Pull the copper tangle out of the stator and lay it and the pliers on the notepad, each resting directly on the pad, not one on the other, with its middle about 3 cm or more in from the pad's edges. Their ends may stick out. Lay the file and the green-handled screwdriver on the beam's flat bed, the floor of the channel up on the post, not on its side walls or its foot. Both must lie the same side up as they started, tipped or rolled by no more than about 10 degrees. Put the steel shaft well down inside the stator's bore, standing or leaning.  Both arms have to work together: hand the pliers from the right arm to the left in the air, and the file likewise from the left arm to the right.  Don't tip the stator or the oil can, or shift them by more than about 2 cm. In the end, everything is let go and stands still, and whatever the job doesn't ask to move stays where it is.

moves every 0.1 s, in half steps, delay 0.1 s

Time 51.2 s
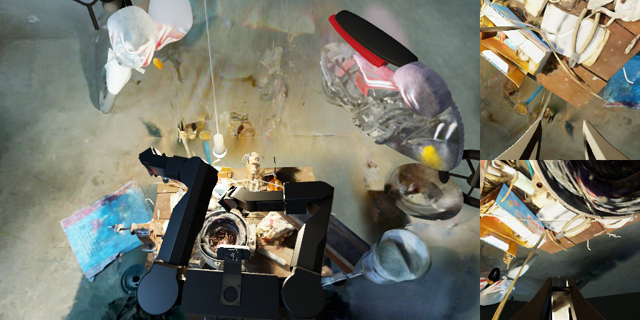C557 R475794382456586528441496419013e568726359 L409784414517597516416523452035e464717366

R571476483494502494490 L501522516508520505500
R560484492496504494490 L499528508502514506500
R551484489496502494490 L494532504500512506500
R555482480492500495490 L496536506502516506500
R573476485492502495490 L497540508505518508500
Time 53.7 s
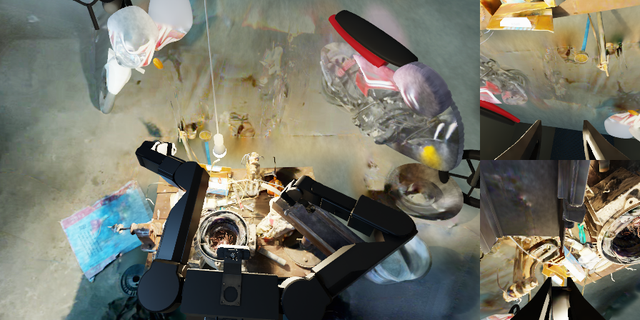C557 R546773374476595518433497426013e614705317 L414775441527580554405514527035e453732369

R561512486504506502490 L490560497496512506500
R549522485502504502490 L490560501498514506500
R549534485506502502490 L495552508505520508500
R561538484504508502490 L495554508503520508500
R549562481496508502490 L495558508505522508500
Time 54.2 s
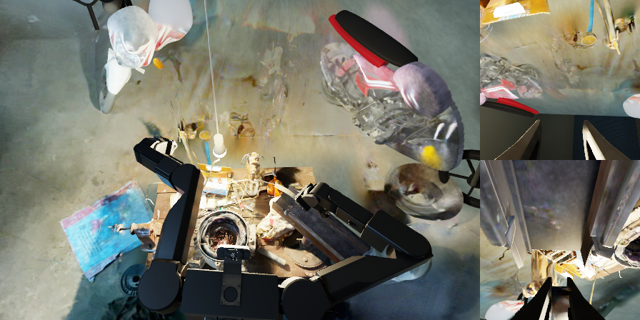C557 R561777372474593527430501429013e621709305 L414775447532574559410506543035e446739369

R527574486496506500490 L497554512507524508500
R517570485492504499490 L494560504501518510500e459550493
R511560485492502501490 L496558504503518508500
R509550491 L500556504501520508500
R509550489494504498490 L496560502501518508500
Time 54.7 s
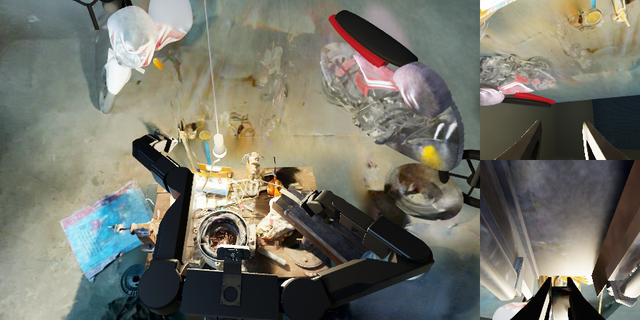C557 R563787371474593527429500430013e622712303 L415773453538568562417496555035e438744369

R505542488494502498490 L496564496496514506500
R501534490 L498566494494514506500
R499530490e500520506 L500560498498514504500
R501530490e500520504 L496564496498514506500
R500526494 L496568494496512506500
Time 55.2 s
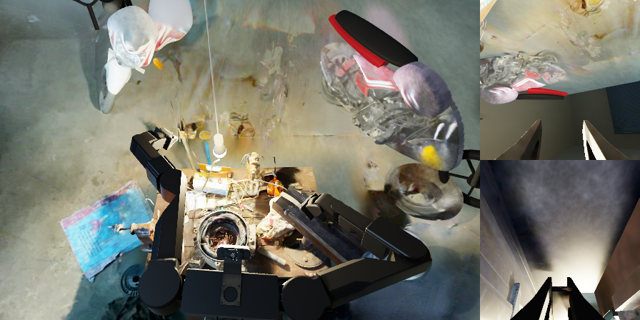C557 R564794370474593525428499430013e622714305 L415772458544563564424488563035e429747368

R502516498 L497568488492508507500
R500516496 L499566488492510505500
R498518496 L500564494496512504500
R500518494498500500522 L495566488492508505500
R500514494498500498522 L495570480488502503500
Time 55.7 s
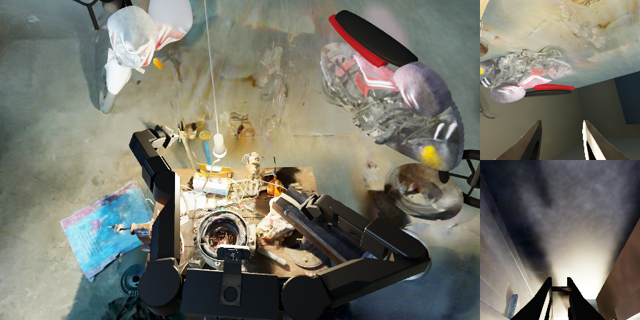C557 R564795370474593526428499431015e622715305 L415771460546561564428483568035e422748367

R500512494496500498518 L501566480488502501500
R497512492 L497566480490500501500
R497512492 L497566482490500503500
R497512492 L497566482488500503500
R498510494 L495550484490500503500
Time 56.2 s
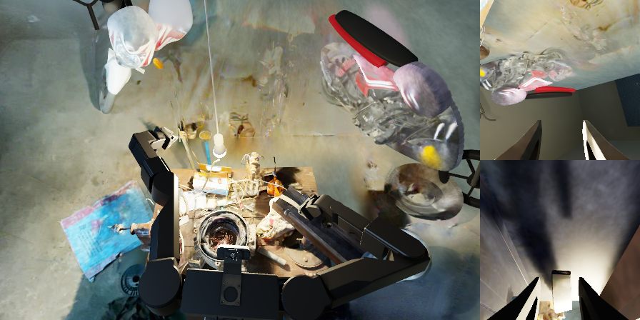C557 R564796370475593525428499431033e622716305 L414778458546565561429485568035e421749366

R498506496 L502518494
R500504498 L502506498
L500506498
L498506498
L498506498
L500506498
hold
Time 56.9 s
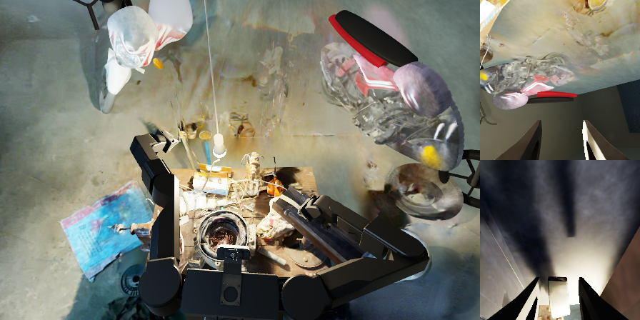C557 R564796370475594525428499431033e622716306 L414780458546565561429486569035e421751366

hold
hold
hold
R500494500 L500496500502506504500
R500488500 L502496498503510508500
R500474500 L506496494503518516500
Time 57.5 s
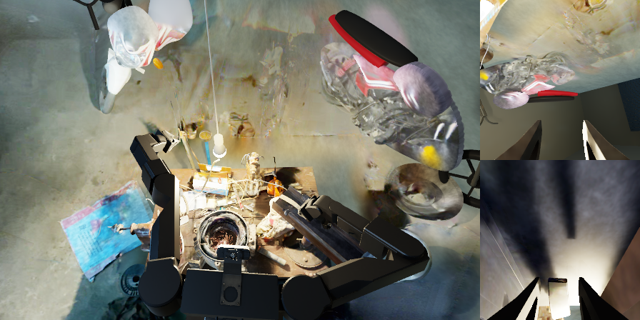C557 R565797369475594524428499431033e622715305 L416779458547565560431484571035e420751366

R498458502 L503492490503524522500
R497432508 L499496486504528530500
R494418506504500504500 L499494488504530532500
R494416504504498506500 L497498486502530534500
R496420504504498504500 L499498484502530532500
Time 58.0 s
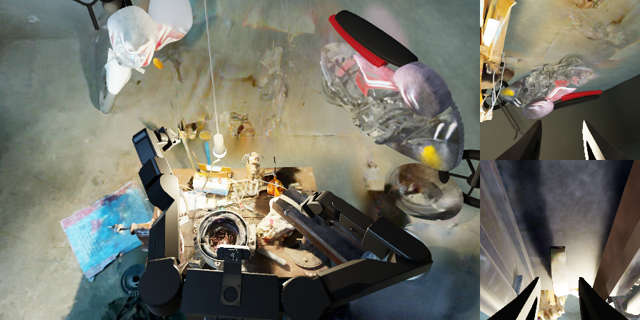C557 R564785369475594521428496431033e623713303 L419775456548569554455467583035e415749365

R498436504 L497498486504528534500
R494450502506498504500 L495500486504528534500
R494470498 L495496488506528534500
R498480500 L491490491508528534500
R498486500 L489488491508526536500
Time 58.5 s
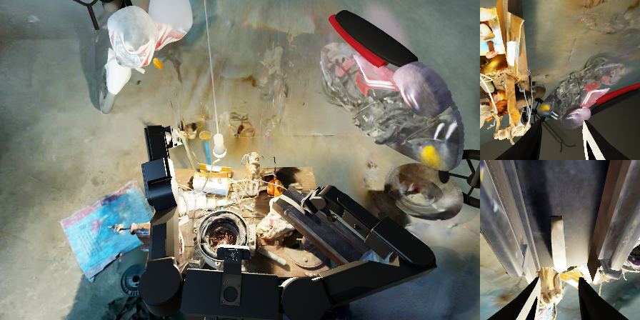C557 R564778370474594522428496431033e623711300 L422774453545577545489455589035e412747365

R498486500 L489490491508526536500e492504497
R498486500 L497486492508528532500e492506497
R498488498 L507486491508530526500
R500494498 L501486492508530530500
L493486490510528531500
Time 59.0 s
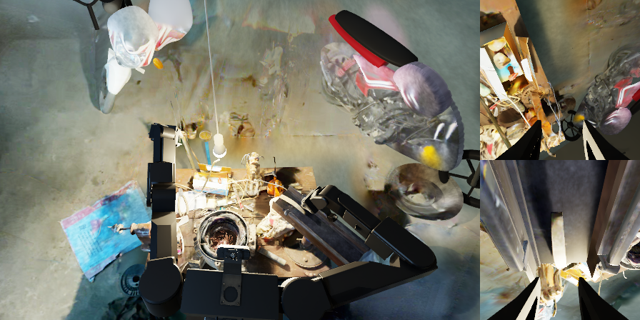C557 R564776370473594523428497431033e624710299 L423771450535585540527450582035e408747363

L495486490510528531500
L501486490510530529500
L501484492508530530500e467480490
L499484492508528530500e463474490
L493478492510528533500
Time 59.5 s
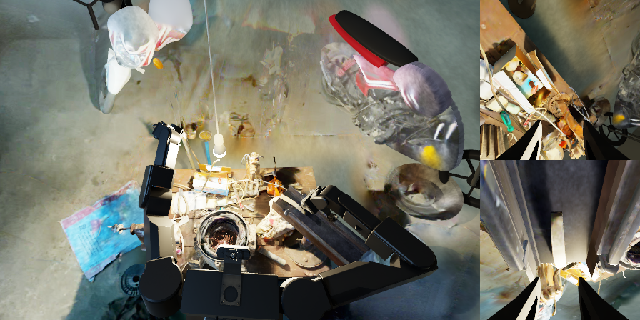C557 R564776370473593523428497431033e624710299 L425770447525590537559456568035e403746361

L500466494512530529500
L506470494512530529500
L504472494512528527500e469464492
L503476492510530527500e465458490
L492462495512530533500
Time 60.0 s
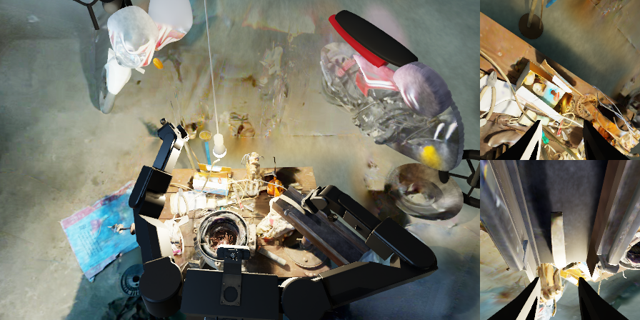C557 R564776370473593523428497431033e624710299 L427771444515592536582468548035e397743359

L502446500516530529500
L508440501516530527500
L508438501516530525500e478440495
L504432504518530527500e474430494
L496422504520530531500
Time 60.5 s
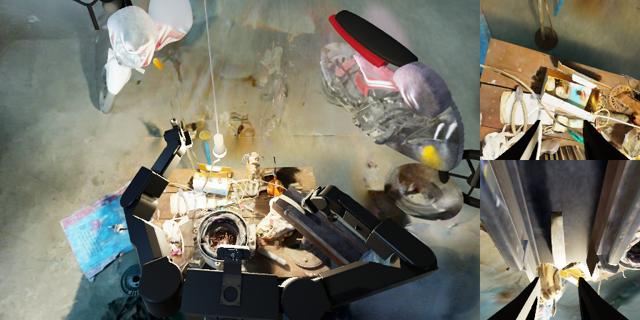C557 R564776370473593523428497431033e624710299 L429770441503592539598489518035e392738357

L502424504520530527500
L508432501518530525500
L504432502518530527500e483436493
L504426504518530527500e483428491
L502424502518530527500
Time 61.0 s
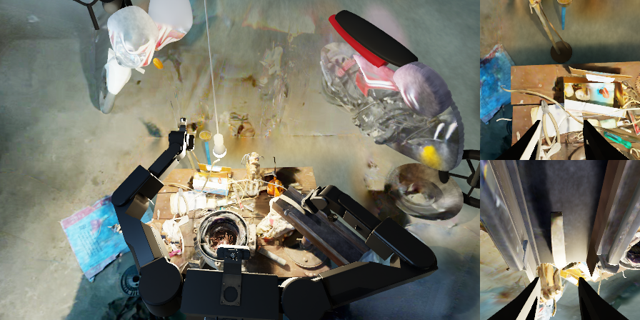C557 R564776370473593523428497431033e624710299 L431767439496589544599509492035e388732355

L504436500518530525500
L505450492516532523500
L503466482517534519500
L502480474517534515500e462470470
L502504464511534513500e460480467
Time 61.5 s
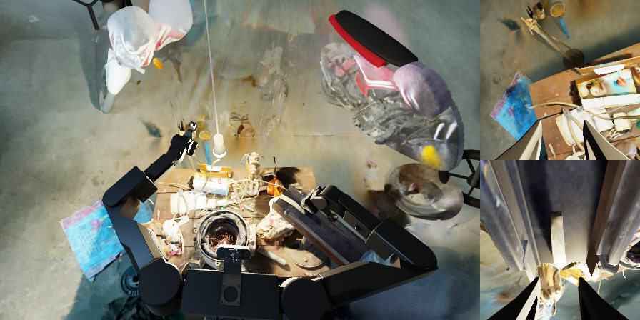C557 R564776370473593523428497431033e624710299 L433766435496584555590527465035e383727352

L503516458507536514500
L506496476508524505500
L502510472509522507500
L504536464507530510500
L499540462501522508500
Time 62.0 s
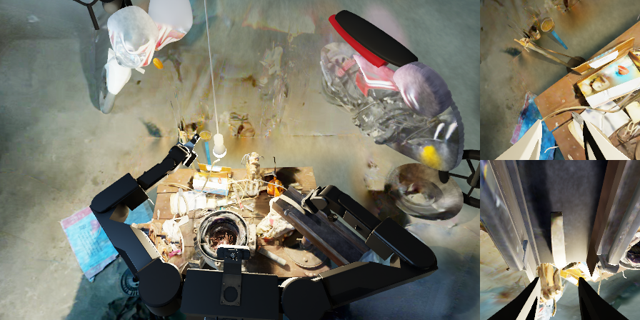C557 R564776370473593523428497431033e624710299 L436771427506580560575536444035e376727346

L493550462499522510500
L505546460503532510500
L500540464501522508500
L495548462501522510500
L505548462505532510500
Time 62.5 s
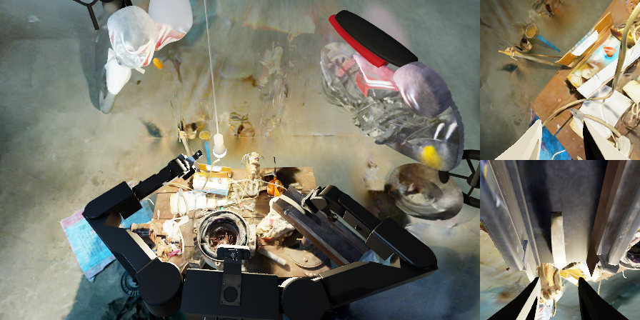C557 R564776370473593523428497431033e624710299 L436781419513579560558543431035e371729341

L500542464499522508500
L496548464497520510500
L506548464503530510500e489518487
L502542468498520506500e491518487
L508550471492520507500
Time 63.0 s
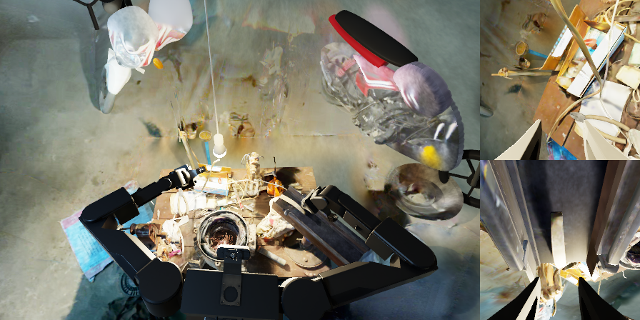C557 R564776370473593523428497431033e624710299 L439795409521581554535546418035e369732339

L525542484497530508500
L516532495499518508500
L524542500493516509500
L538552499489526509500
L532546504491520509500
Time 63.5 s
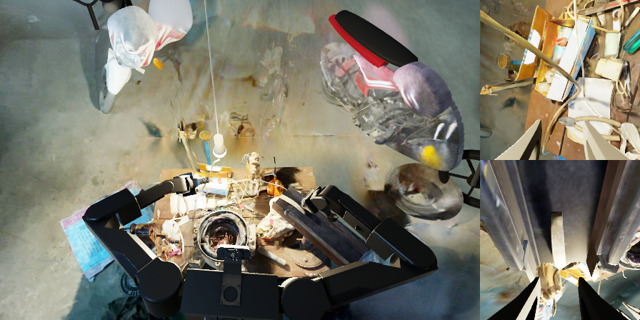C557 R564776370473593523428497431033e624710299 L445804406527585545515542411035e373734342

L531544508493520509500
L533548508491526509500
L527542510493518509500
L533538514493520509500
L535544510491526511500
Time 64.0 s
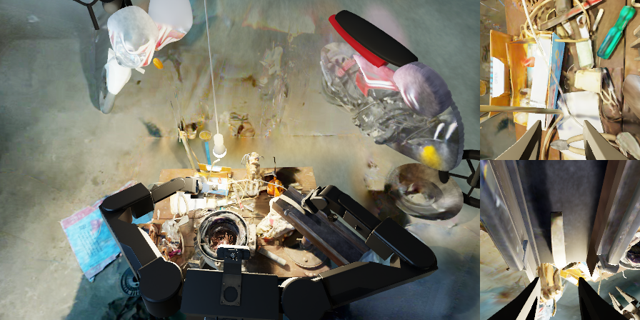C557 R564776370473593523428497431033e624710299 L454815404531590530494534406035e383738351

L527538516495518510500e550516533
L535532516495520508500e554516532
L537544510491524509500
L525544510493516509500
L534548504491520509500
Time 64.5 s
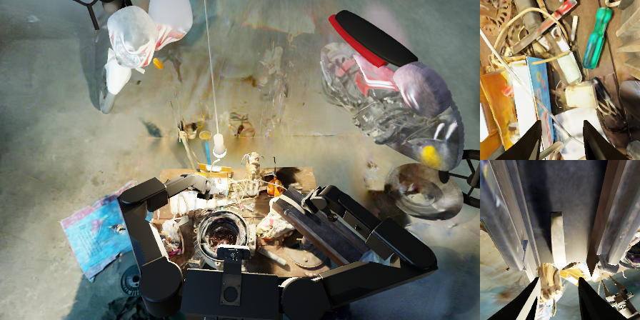C557 R564776370473593523428497431033e624710299 L464826405529594517472525408035e397741359

L530552502489524511500
L523548510493516511500
L529536508495514508500
L514534505495514508500
L511532507495512508500
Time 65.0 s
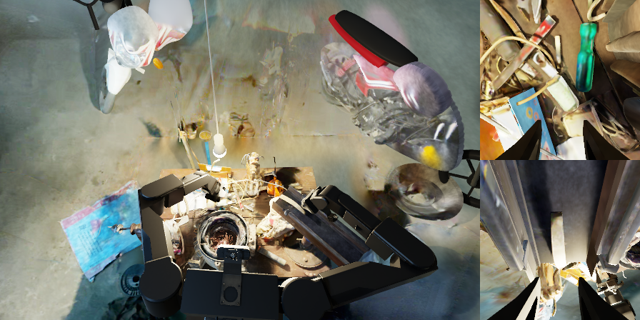C557 R564776370473593523428497431033e624710299 L471836404525597504454516413035e411743365

L510524505496508506500
L508520505498506506500
L502514504498504504500
L502514504498504504500
L504514504498506504500
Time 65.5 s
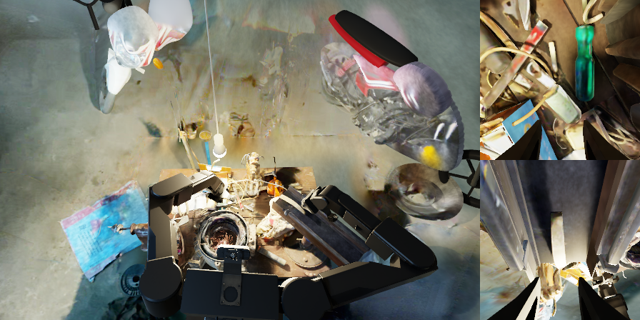C557 R564776370473593523428497431033e624710299 L474840404523597499447512416035e420745367

L508516501498506504500
L510516501498506504500
L504514502498504504500
L498508504
L494504504
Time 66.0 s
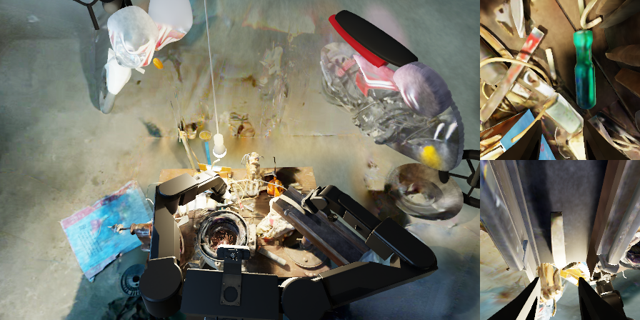C557 R564776370473593523428497431033e624710299 L476842404522598497444510417035e425745368

L494502504
L494502504
L496502504
hold
hold
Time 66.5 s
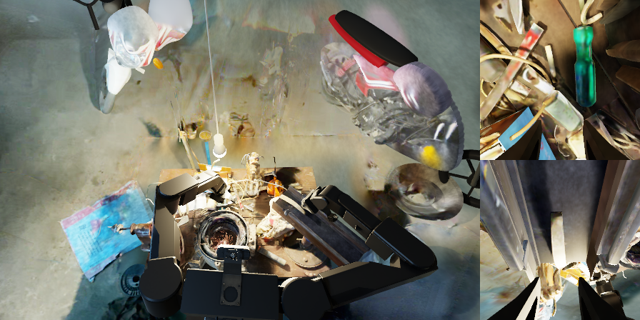C557 R564776370473593523428497431033e624710299 L475842404521598497445510417035e425745368

hold
hold
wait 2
L500510496496498498500
L499518492492498497500
L497540484484494495500
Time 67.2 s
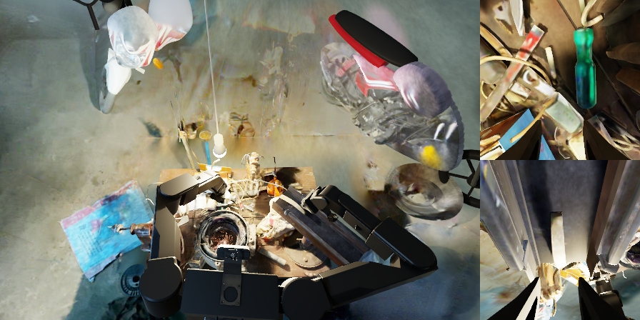C557 R564776370473593523428497431033e624710299 L475843404523597495445508417035e427747368

L496556476478490493500
L493562480478488495500
L491552485482490495500
L490536497490492499500
L488528499494494500500
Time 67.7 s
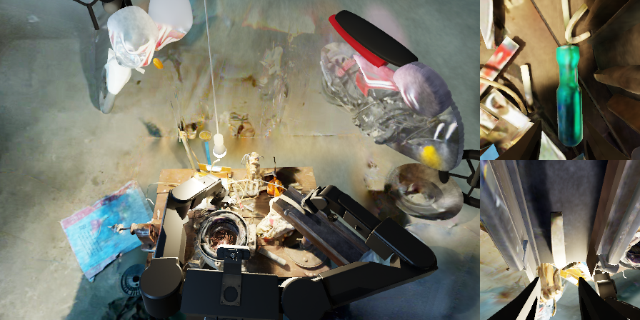C557 R564776370473593523428497431033e624710299 L475856398529593479450496414035e437755366

L492526499494496500500
L496526494494496498500
L498518496e514516493
L494514498
L496514498
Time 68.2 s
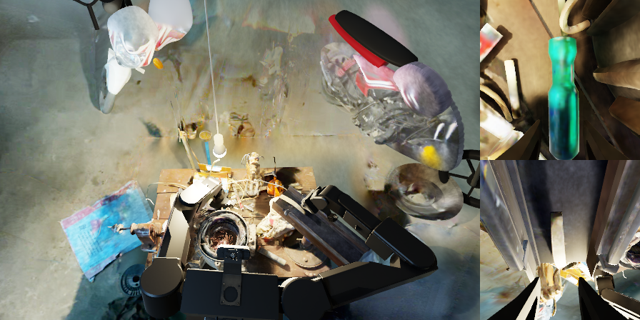C557 R564776370473593523428497431033e624710299 L474860397529593476451493413035e442759365

L500516496
L504512494
L506510496
L502508500498500498500
L500508498498500500465
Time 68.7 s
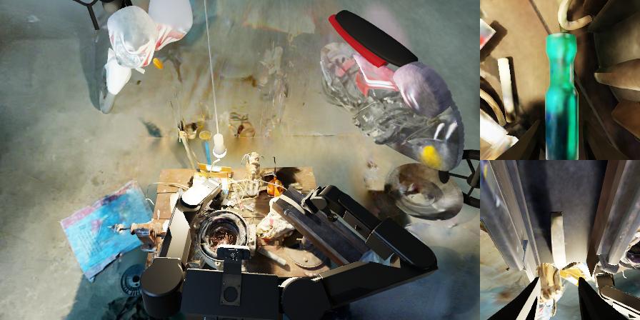C557 R564776370473593523428497431033e624710299 L475862397531592475451493413031e444761364

L498508498500498502465
L498506496500498500475
L498506496500500500475
L498504496498500500475
L498504496
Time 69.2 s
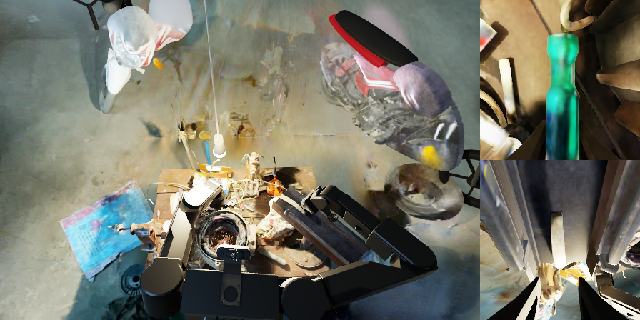C557 R564776370473593523428497431033e624710299 L475862397531592476451493413026e445761364

L496506498
L498504496
L498504496e492504499
L500504496
L503506492
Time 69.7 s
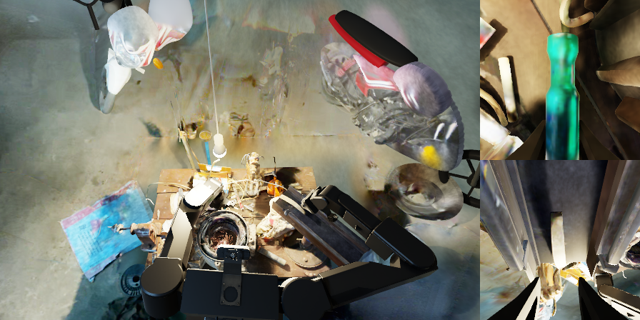C557 R564776370473593523428497431033e624710299 L475862397529593476450493413026e446761364

L501504492
L501504492
L501504492
L501504492
L501504492
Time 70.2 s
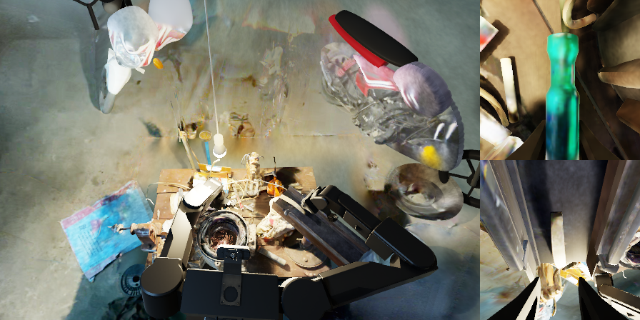C557 R564776370473593523428497431033e624710299 L475862397530592476451493413026e445761364

L501504492
L501504492
R494498498498502498500 L500500494498498500490
R490498497496502496500 L498494496498494500490
R478494495494502496505 L496480500500492502490
R468492494492502495505 L494466506504492504490
R455490491489502491505 L495446518506494504490
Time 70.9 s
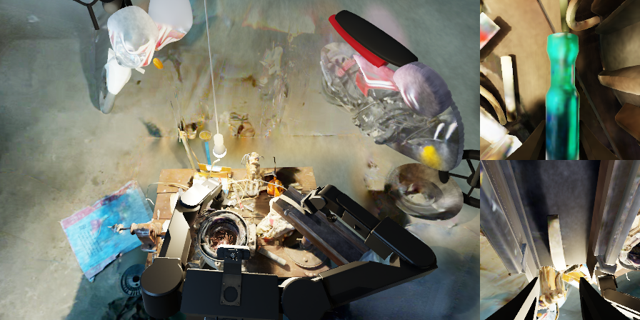C557 R563776369477595520425495434037e622709302 L474862396527594478457491410026e439761364

R451488489487502491500 L498426532510494501490
R445486486485502489500 L507404542510496495490
R443486488487504489500 L513388537507498489490
R441490486491498489500 L521372541507502489490
R445496482491496487500 L527362542509504485490
